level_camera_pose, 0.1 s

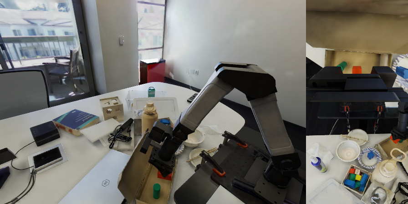R 69 561 417, -33 94 7, 25 2 97, 27. Camera 637, 1 47 88, 100 -3 0
R517640354467594507525502597027

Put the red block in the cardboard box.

R514643356464593512531500595021
